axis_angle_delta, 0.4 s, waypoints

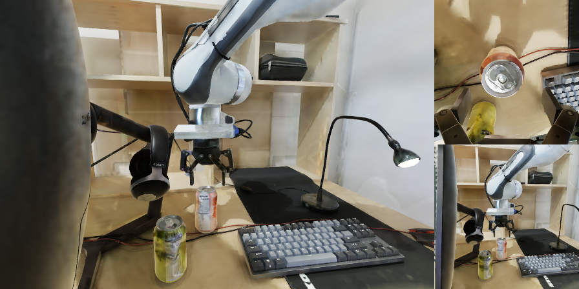R 612 329 137, -4 -2 -100, -25 -97 3, 88. Camera 126 381 338, 97 -16 -16, -16 -99 0

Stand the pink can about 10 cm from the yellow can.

position: 0.9 0.5 -1.8; rotation: -0.44 0.89 -0.06 1.1; gripper: 8.8
